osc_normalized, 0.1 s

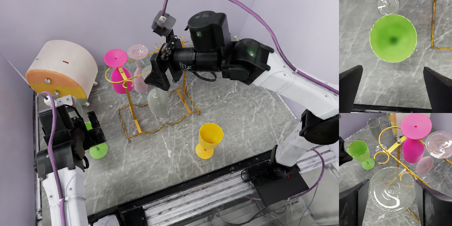R 308 63 397, 59 73 -34, 77 -63 -2, 69. L 265 322 213, 69 5 -72, 7 -100 0, 91. Camera -85 147 833, 49 -16 -86, -32 -95 0

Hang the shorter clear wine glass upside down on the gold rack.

[0.028, -0.003, -0.011, -0.007, 0.002, -0.010, 0.39, 0.037, 0.005, -0.061, 0.005, 0.011, -0.003, -1.00]
